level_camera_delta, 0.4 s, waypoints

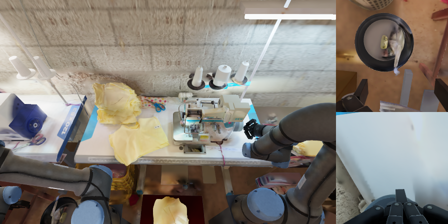R 477 907 604, -37 67 64, -21 61 -76, 0. L -858 1108 181, 0 100 0, -100 0 -9, 87. Camera 1725, 0 78 63, 100 0 0

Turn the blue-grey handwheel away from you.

R497496488500499501500 L500500500500500500499
